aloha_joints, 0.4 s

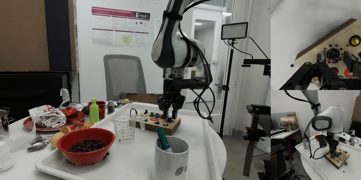R joints 6 41 -18 -127 42 165 -7, 487 -159 57, 2 -1 -100, 65 76 0, 36. Camera 358 505 293, 40 -90 -18, -91 -41 2
[0.103, 0.719, -0.316, -2.222, 0.733, 2.876, -0.128, 0.43]

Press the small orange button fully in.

[0.116, 0.708, -0.334, -2.220, 0.727, 2.850, -0.121, 0.42]
